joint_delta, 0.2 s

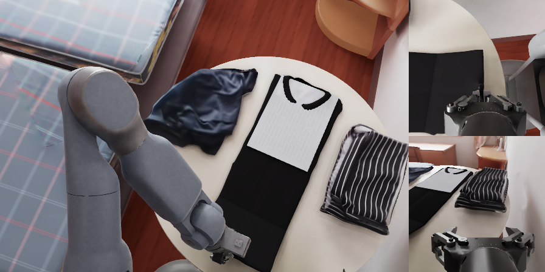R joints -117 71 69 136 25 -29 -31, 299 -329 110, 78 22 -58, 27 -96 0, 103. L joints 119 69 -70 -139 -101 24 -14, 199 5 86, -1 -31 -95, -100 1 0, 9. Camera 93 42 1187, 33 15 -93, 42 -91 0

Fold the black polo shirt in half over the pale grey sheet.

L401456453479452548581491
